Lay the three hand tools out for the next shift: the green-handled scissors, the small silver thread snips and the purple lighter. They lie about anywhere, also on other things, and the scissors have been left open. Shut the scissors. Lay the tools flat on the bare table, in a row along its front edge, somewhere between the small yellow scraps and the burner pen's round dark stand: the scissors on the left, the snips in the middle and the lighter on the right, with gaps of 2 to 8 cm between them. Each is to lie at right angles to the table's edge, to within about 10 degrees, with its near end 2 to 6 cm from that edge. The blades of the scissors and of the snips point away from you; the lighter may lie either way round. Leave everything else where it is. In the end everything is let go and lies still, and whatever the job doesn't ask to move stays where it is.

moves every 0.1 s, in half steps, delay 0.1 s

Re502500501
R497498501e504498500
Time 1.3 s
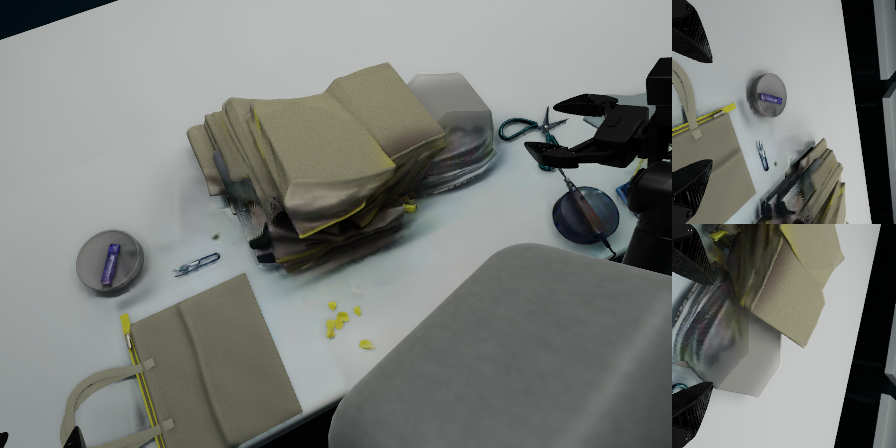C571 R589665355440560554565497576093e603659249 L400665235493557582600501508092e480648151

R496496505503496499500e510498502
R493494508504494500500e514496502
R490494509504494500500e519494501
R487494510504492500500e523492501
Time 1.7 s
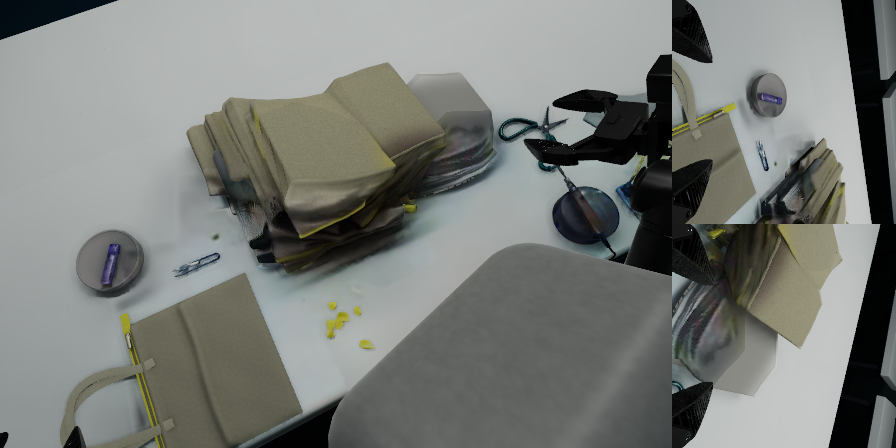C571 R588664357439558554563495577093e605658249 L400665235493557582600501508092e480648151

R485492511507490499500e530490501
R482490512507488499500e533488503
R478488513506488500500e535486504
R477486514508488501500e539484505
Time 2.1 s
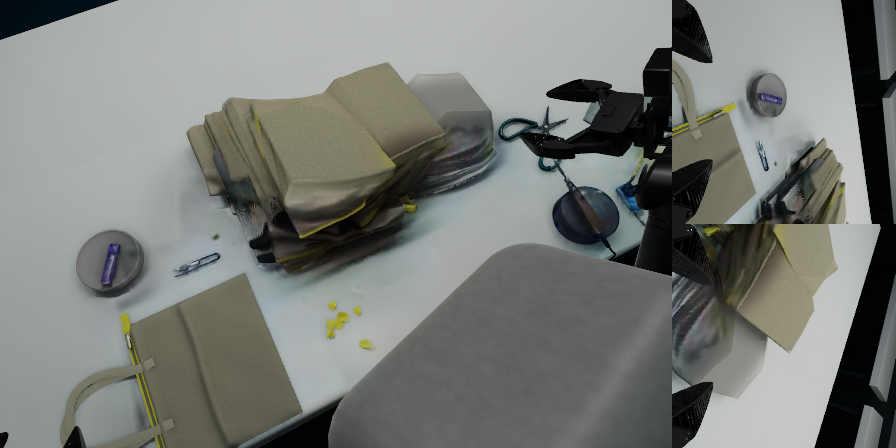C571 R585661360435556553558491581093e611656250 L400665235493557582600501508092e480648151

R473486513507486503500e542482502
R470486510507486503500e544478503
R467484508507488505500e546476504
R463484506506488507500e547472506
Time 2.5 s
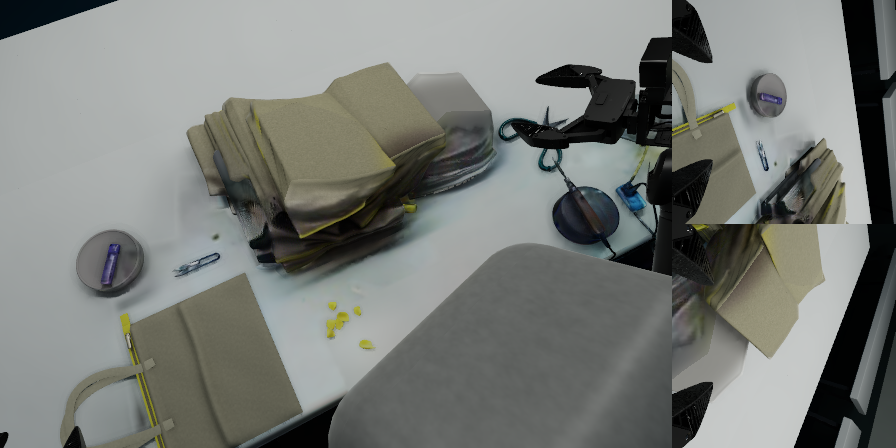C571 R579657363429550550551487585093e619652251 L400665235493557582600501508092e480648151

R463484506503488508500e548468509
R462482504503488510500e549466511
R460480503502488512500e549462511
R461482501499490513500e549458513
